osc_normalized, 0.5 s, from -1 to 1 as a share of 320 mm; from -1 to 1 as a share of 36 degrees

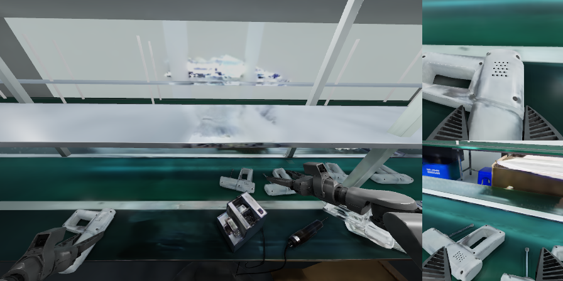R 481 -331 202, 81 30 -50, 34 -94 0, 119. L 282 550 35, 70 15 -70, 12 -99 -9, 78. Base. Camera 44 25 665, 86 -1 -51, -1 -100 1

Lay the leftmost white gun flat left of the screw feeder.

[0.008, 0.005, -0.009, -0.003, 0.008, -0.026, -0.32, 0.005, -0.001, 0.000, 0.014, 0.009, -0.003, -0.96, 0.000, 0.000, 0.000]
